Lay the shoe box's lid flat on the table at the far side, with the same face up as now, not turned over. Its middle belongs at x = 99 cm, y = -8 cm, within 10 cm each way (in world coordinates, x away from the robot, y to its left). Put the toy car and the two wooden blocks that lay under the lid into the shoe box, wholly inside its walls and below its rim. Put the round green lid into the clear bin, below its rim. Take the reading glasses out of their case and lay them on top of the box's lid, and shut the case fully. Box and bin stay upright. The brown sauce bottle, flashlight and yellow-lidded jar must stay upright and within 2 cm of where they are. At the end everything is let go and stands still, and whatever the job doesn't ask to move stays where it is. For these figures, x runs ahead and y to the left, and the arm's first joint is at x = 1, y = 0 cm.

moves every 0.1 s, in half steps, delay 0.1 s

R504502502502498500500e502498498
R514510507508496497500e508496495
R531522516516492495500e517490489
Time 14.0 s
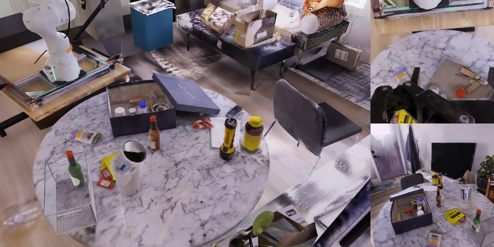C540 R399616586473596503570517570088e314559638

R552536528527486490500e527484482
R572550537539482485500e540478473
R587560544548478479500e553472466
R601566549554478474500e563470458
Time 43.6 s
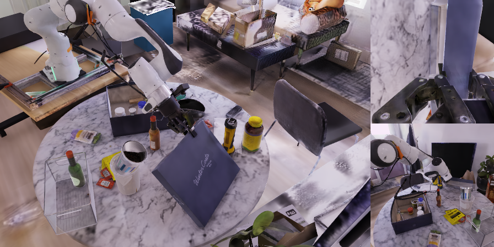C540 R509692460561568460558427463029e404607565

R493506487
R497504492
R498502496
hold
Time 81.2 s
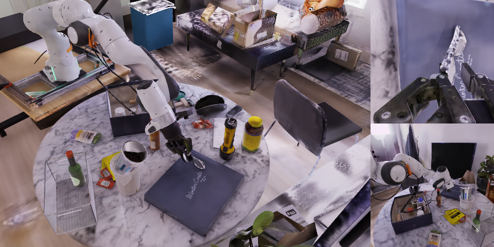C540 R505723459545584470569446452026e403629559

R497526490505506510500
R497520490501504508500
R497516490500504506500
R497512490500504504500
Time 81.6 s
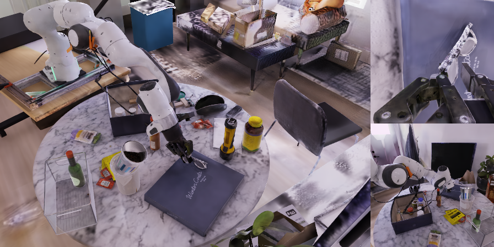C540 R505725459543586472571449451026e403633559

R495510492500506504500
R495508492500506504500
R493508489500506504500
R495506492
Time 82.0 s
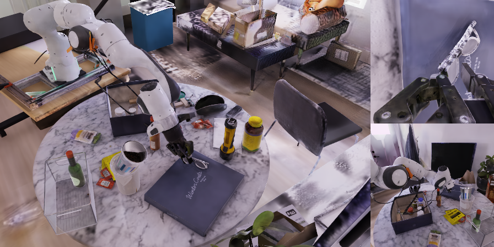C540 R505726458541587472571450451026e403634558

R496506494
R498502496
R498500498
hold
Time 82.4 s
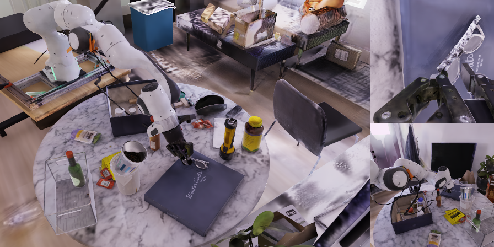C540 R504726458540587471571451450026e402636558

hold
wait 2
R489494507
R481488515
R472472522
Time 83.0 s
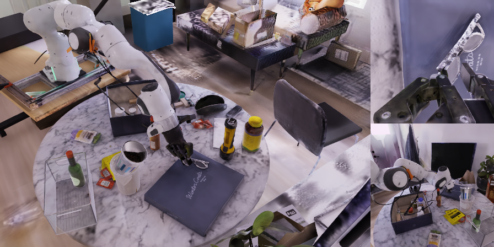C540 R504726457540587471571451449026e403634558

R466454530500498498500
R474422534500498496506
R477398539500496496506
R481382539500496496507
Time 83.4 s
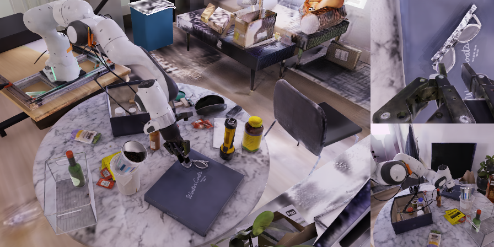C540 R501719456541586469570449450032e403625559

R481376541
R481374543500496496506
R481374543
R479372541502498498510
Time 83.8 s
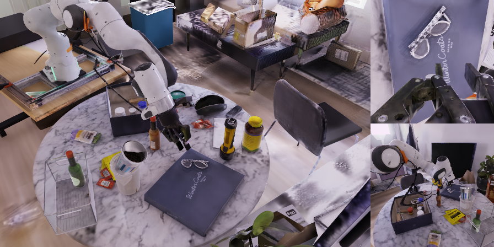C540 R502699457543584468568446451039e401610561

R477368539504498500507
R477380537504498502509
R478394535
R480434533
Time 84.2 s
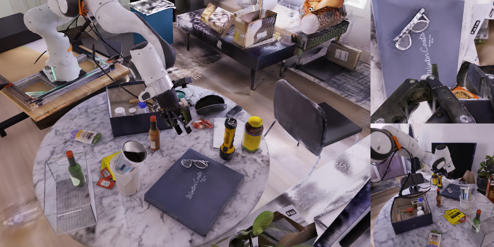C540 R501680458544584468568445452051e399599565

R480470531
R482496529
R484508527
R486508525
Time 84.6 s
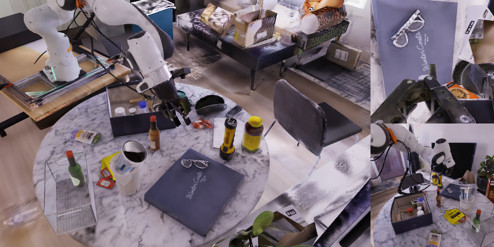C540 R500676459544584469569446451051e398594566

R490502523
R491498519
R491500513
R491502507
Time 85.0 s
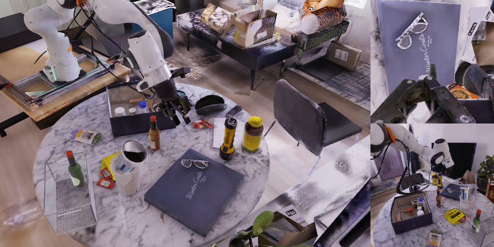C540 R500675461543585469569447451051e398593568

R494504502
R498506498
R502504496
R504502496
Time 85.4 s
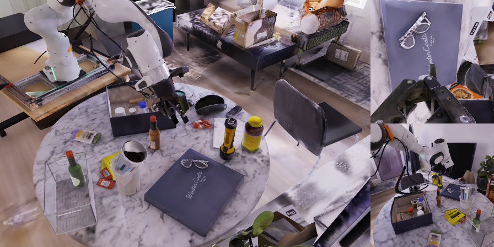C540 R498676462542585469569448450051e398591568

R506500496
R506500498
R506500498
R504500496
R504500496
R504500496
R504500496
R522516534502490504500e506502506
R561554637505466516500e518494533
R602604786508432535500e533482572
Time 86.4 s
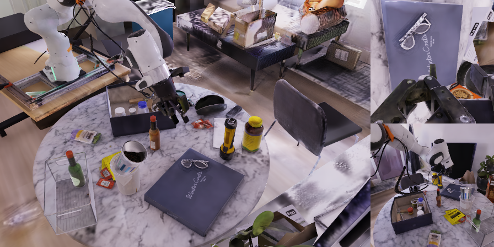C540 R501677466543586471572448453051e399591571

R584594757506440532500e527482566
R573618864505416544500e529466598
R524576756504438534500e511466569
R493594852503410546500e506452593
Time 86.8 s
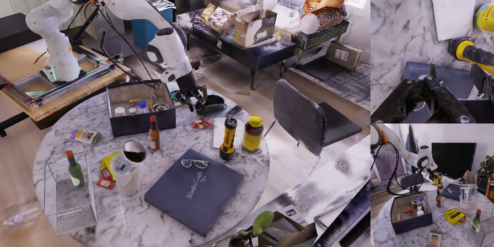C540 R519695514534593488592464482051e405591582

R470558751501432536500e493454566
R438572841499406546500e490444591
R435544740498430534500e485452565
R401552794495412540500e480446583
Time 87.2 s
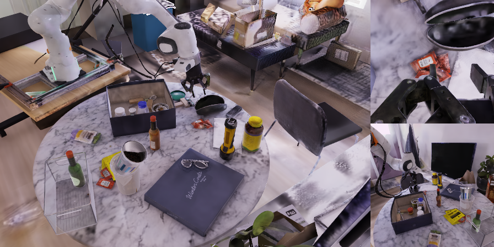C540 R518708561519598499596482521051e407588594

R412530694496436528500e478456555
R391530707494430530500e476454558
R399518657494440526500e475460546
R419506599495458520500e478466529
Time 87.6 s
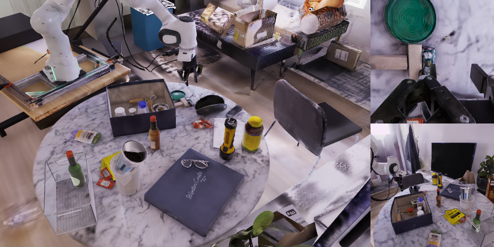C540 R507716596505600501585495552051e406584604

R445492542495476512500
R464486501497486508500
R473484484498492506500
R477484484498494506500
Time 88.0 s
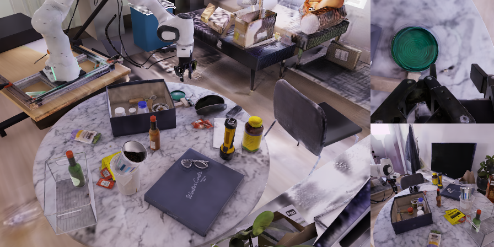C540 R503717602502600501581498559051e405582607

R479486488498494504500
R482488495498494504500
R488490499
R494496504
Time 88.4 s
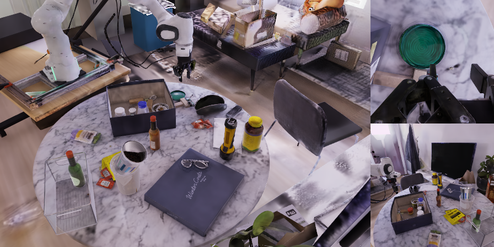C540 R501715600500600499579501561051e404581606

R498500504
R502502504
R502504500
R504502500
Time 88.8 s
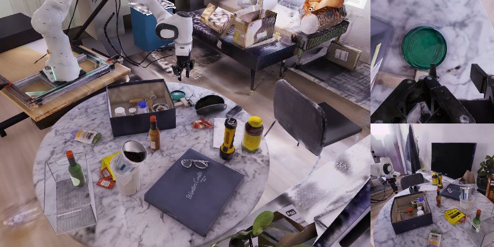C540 R500715601499600500579501561051e404580606

R504502498
R504502500
R504502500
R504502500
R504502500
R504502500
R504524502500502498488
R502546504500502498488
R502570506500502498482
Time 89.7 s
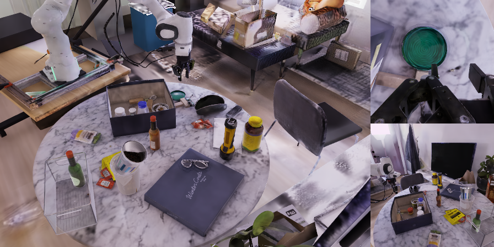C540 R500716601499600500579501561038e404581606

R501584508500502498490
R506568506500502498493
R510562505
R514552503
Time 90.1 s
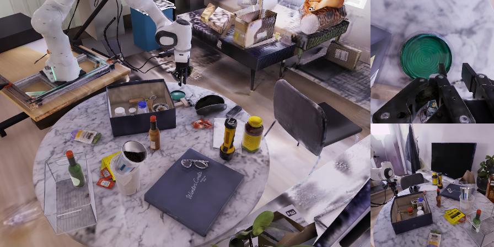C540 R497726602498600500579502562028e407585606

R518544501
R518542501
R520538501
R520534501
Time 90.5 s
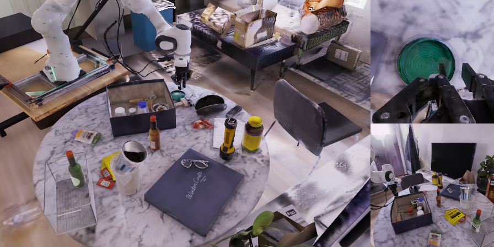C540 R497731602498600500579501562028e409589606

R518530501
R518528501
R518528501
R518530501
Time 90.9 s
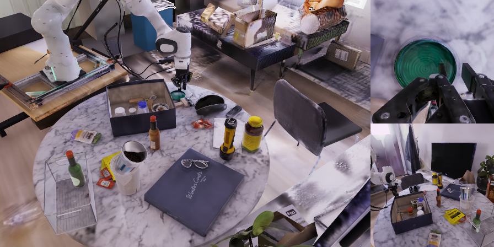C540 R498734602498600500579501562028e411591606

R518526499
R516520499
R516514499
R516510499
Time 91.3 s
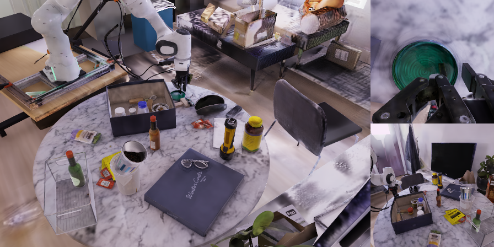C540 R498736602498600500579501562028e411592606

R516508499
R516508499
R512510501
R508508501500502498472
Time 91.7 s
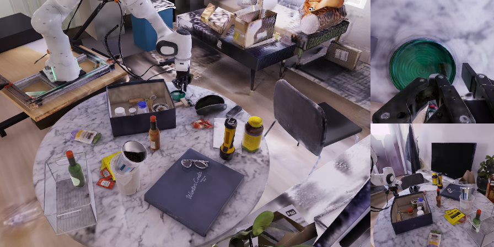C540 R499737602499600500579500562028e412593606

R504506500500502498472
R502502500500502500476
R500498500500502500487
hold
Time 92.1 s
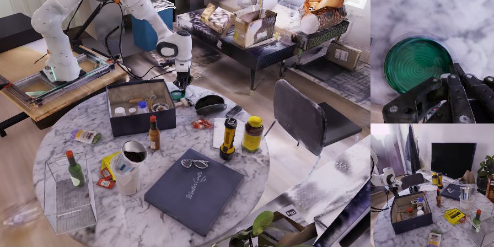C540 R500738602500600500579500561003e412594606

hold
hold
R498498500
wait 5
R496498500
R496498500
R496498500
R496498500
hold
R498498500
R498498502
R498498502
R498498502
R498498502
R498498502
R498472502
R498446502
R498406500
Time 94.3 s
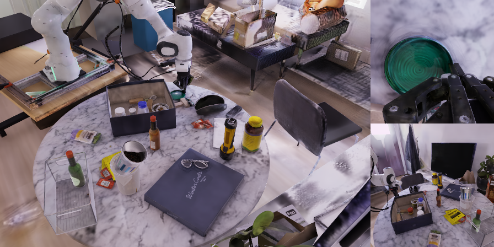C540 R500736602500600500579500561003e411592606

R494378500
R490360501
R486356501
R482358501
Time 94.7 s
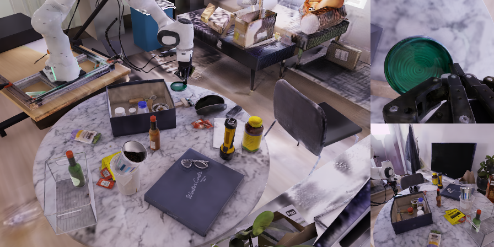C540 R502717602500600500580500561003e405583606

R482362501
R484380499
R486398499
R488438499
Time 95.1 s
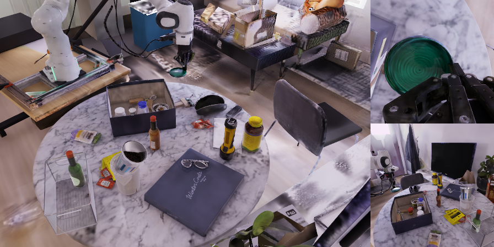C540 R501697602500600500580500561003e398573607

R490472499
R492498499
R494508498
R498508498
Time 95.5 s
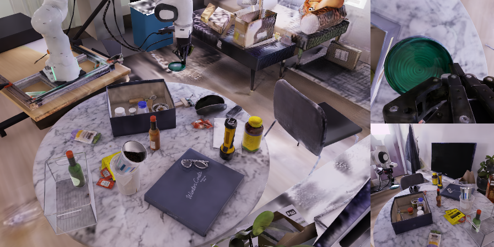C540 R499693603499600500580501561003e394570607

R504502498
R508500499
R510498499
R508498499
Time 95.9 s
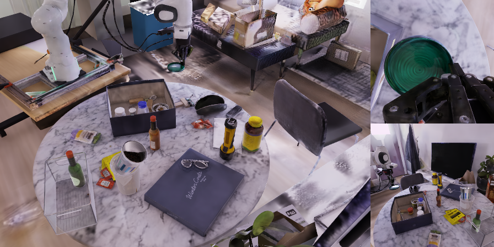C540 R499693602499600500580501561003e394570607

R506500498
R504500498
hold
hold
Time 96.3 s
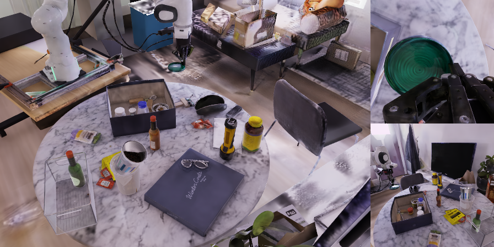C540 R500693602500600500580500560003e394570606

hold
R505500486500502500498e502502496
R514496449500514498498e505506482
R524488389500532496498e509512463
R533480320500554494498e512518437
R534474250501574490498e514528411
R522470187501590488498e512536389
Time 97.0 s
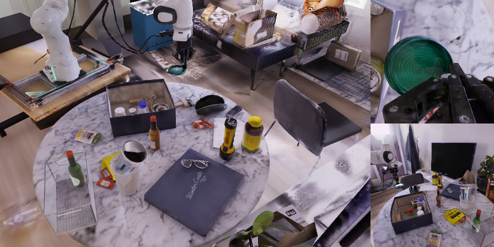C540 R502689580504600498590497543003e394571600

R512482266503568492498e512534415
R492480239503576492498e507540404
R464474205503592490498e498546390
R470480275505574492498e498540414
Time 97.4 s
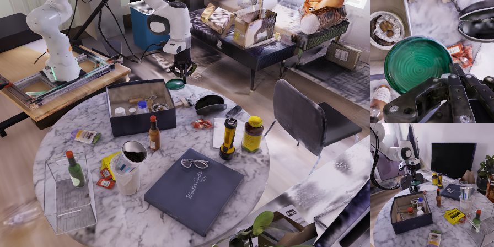C540 R500684536509599494600491503003e393574586

R429472218505586490498e483544393
R382466179505600488498e466548379
R407474257505578490498e475542404
R357468221503588486498e456546391
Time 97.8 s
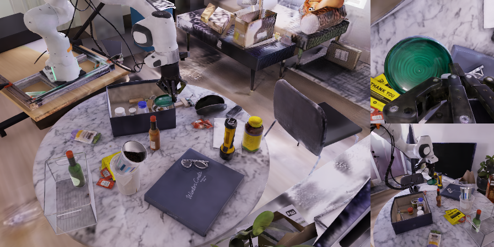C540 R484678490512599488591484461003e389578573

R406484323505562490498e471538426
R357474283505576486498e454544411
R301464252503590484498e433550399
R339472304505572486498e446542418
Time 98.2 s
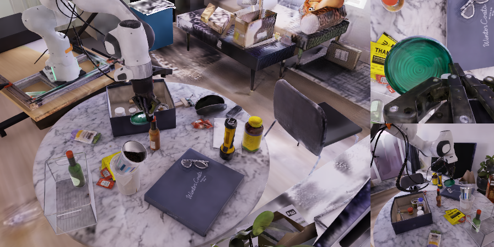C540 R462673456512597481569478431003e381582560

R292470291503578484498e428546413
R273470304501582482498e422548418
R337480362503562486498e442540438
R323478371503560484498e434542439
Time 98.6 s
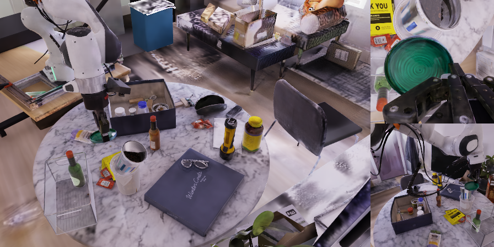C540 R426667424509596474537472411003e371585550

R329478388503558484498e436540447
R338480402501556484498e437538452
R375488427503542486498e450532462
R431498461505526490498e468528474
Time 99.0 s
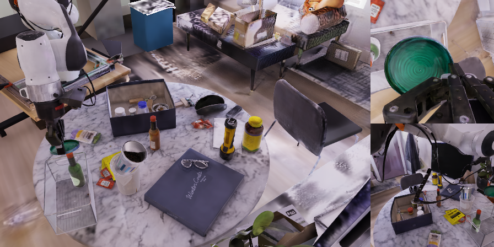C540 R400663409507595469512469406003e363588544

R481504485507514492498
R508508497507508492498
R512508501506506494498
R502508500506506494498
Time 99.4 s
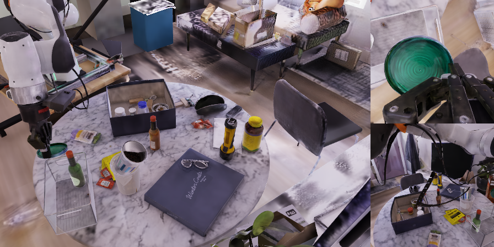C540 R398662407507595469508469405003e360590543

R496508498504506496498
R494506496504506496498
R494504496
R496502498
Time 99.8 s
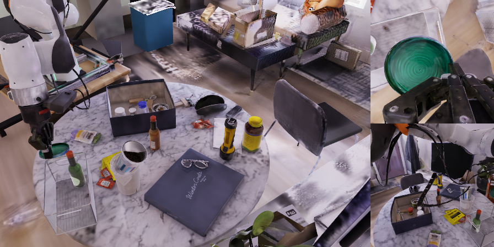C540 R397663407508595471504471404003e360591542

hold
hold
hold
hold
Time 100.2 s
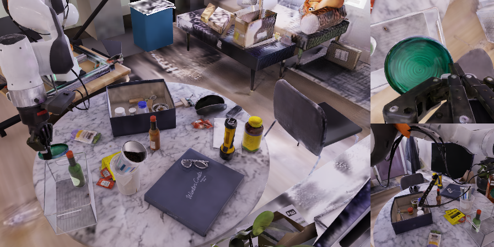C540 R397663407509595471504471404003e359592541

hold
hold
R498530502
R498560502
R498560502
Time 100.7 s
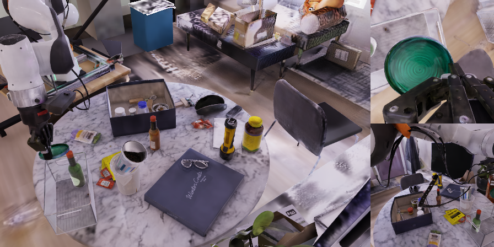C540 R397665407509596472504472404003e359592541

R498576498
R500582498
R500592498
R500570500
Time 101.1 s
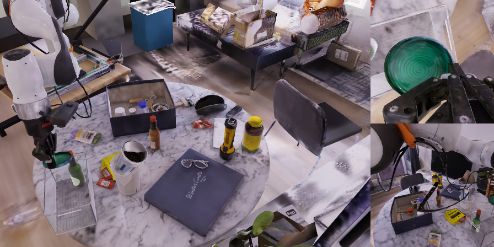C540 R397677407508596473504473404003e360596539

R500572500
R500574500
R502584500
R502568500
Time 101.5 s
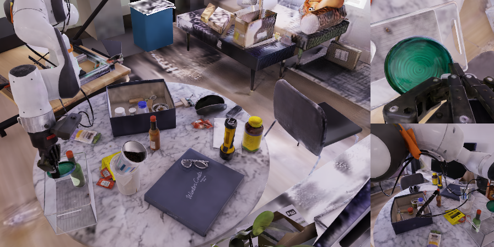C540 R397689407508596473504473404003e360600537

R502572498
R500576498
R500586498
R502566496
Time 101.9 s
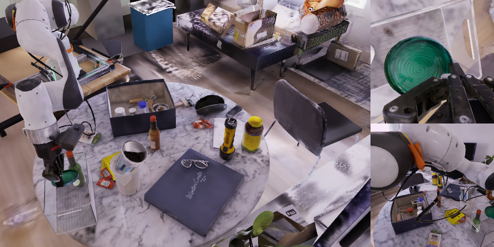C540 R397701407509596473504473404003e361605536

R502570494494498502498
R505574490494498502498
R505554490494498502498
R505556486494498502498
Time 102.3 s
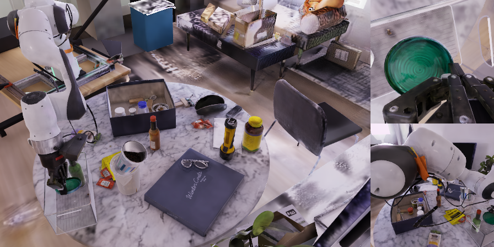C540 R397712408508596474504474404003e361611534

R505558482494498502498
R505562480494498502498
R505562480492498501498
R505554480492498501498
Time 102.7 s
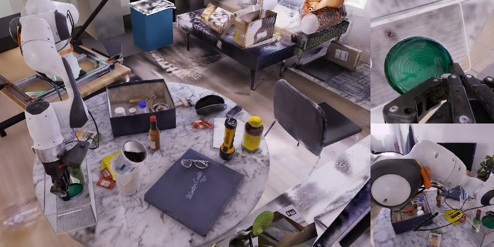C540 R397721408508596474503474404003e361617533

R505544480492498501498
R505534482492498501498
R505526482492498501498
R505522484494498502498
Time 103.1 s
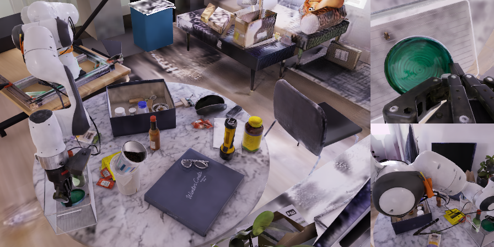C540 R397727407509596474503473404003e362623532

R505518484494498502498
R505518486494498502498
R505518488494498502498
R505520490
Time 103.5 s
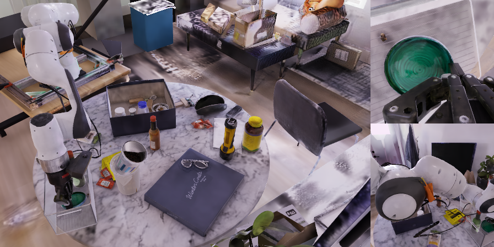C540 R397730407509596473503473404003e362626532

R505516490
R505510490
R505504490494498502498
R505504492496498502520
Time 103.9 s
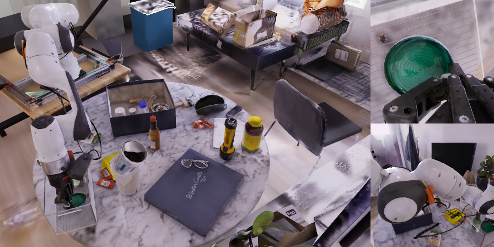C540 R397731406509596473503473404003e362628531

R503504492496498502520
R503504492496498502517
R502502494496498502506
R502500494
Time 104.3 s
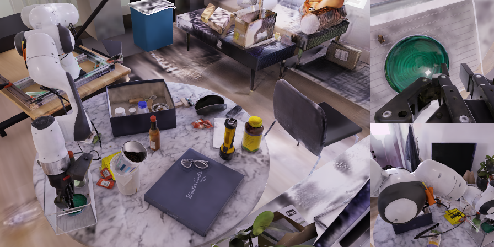C540 R398732406509596472504472404023e362629532

hold
hold
R496498500
R496500500
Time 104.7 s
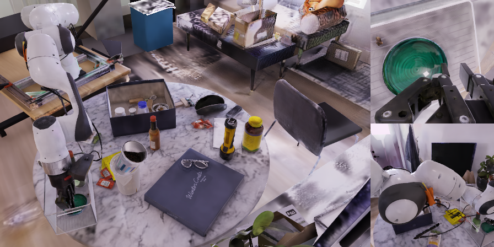C540 R398732405509595471504471404022e362629532

R496500500
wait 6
R498474504
R498446506
R497418508
